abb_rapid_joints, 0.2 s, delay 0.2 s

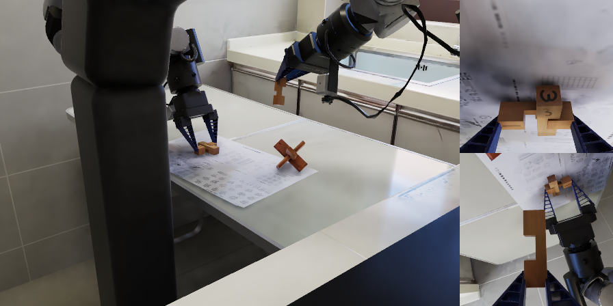R joints -58 -65 68 -96 -129 48 27, 322 -52 221, -14 72 -68, -96 7 27, 19. L joints 5 25 -15 -108 46 75 -27, 216 126 23, 4 -42 -90, 98 20 -5, 64. Camera -344 -830 451, 52 77 -38, 83 -56 0
T_ROB_R: MoveAbsJ [-58.3,-64.6,67.7,-95.8,-129.2,48.4,27.2], vmax, fine, tool0;
T_ROB_R: g_MoveTo 18.7;
T_ROB_L: MoveAbsJ [5.4,25.0,-15.0,-108.2,45.5,75.5,-26.9], vmax, fine, tool0;
T_ROB_L: g_MoveTo 64.3;

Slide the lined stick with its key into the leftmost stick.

T_ROB_R: g_MoveTo 0.0;
T_ROB_L: MoveAbsJ [2.6,26.7,-12.9,-114.6,48.9,83.1,-31.5], vmax, fine, tool0;
T_ROB_L: g_MoveTo 23.6;
